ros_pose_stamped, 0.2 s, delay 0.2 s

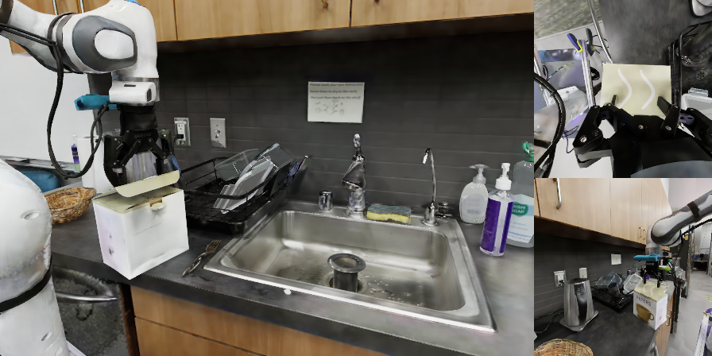R 315 117 191, -2 7 -100, 100 -8 -2, 88. Camera -128 -478 386, 82 51 -27, 52 -85 -2
pose: {position: {x: 0.3149, y: 0.1165, z: 0.1911}, orientation: {x: -0.733, y: -0.679, z: -0.019, w: 0.032}}
gripper: {position: 0.0882}

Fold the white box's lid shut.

pose: {position: {x: 0.3145, y: 0.1061, z: 0.1556}, orientation: {x: -0.736, y: -0.676, z: -0.032, w: 0.030}}
